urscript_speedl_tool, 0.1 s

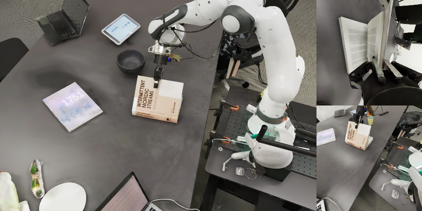R -7 1031 984, -17 71 -68, -15 -70 -70, 21. Camera 1166, 0 77 64, 100 0 0

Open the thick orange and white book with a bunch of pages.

speedl(in_tool([0.000, 0.000, 0.000, -0.01, -0.01, 0.02]), a=5)
rq_move(236)
